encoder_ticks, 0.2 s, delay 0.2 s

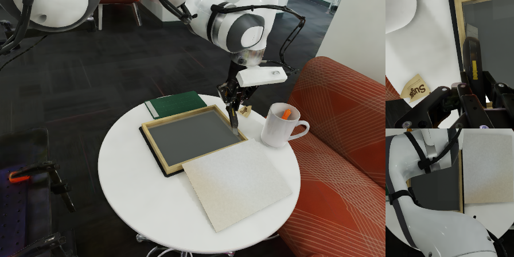R joints -5 57 19 -69 -18 124 -69, 750 104 85, 0 1 -100, -99 11 0, 25. Camera 326 -390 551, 37 64 -67, 90 -43 9
1991,2696,2266,1261,1844,3457,1259,25

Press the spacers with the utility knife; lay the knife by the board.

1980,2590,2260,1146,1840,3455,1304,1
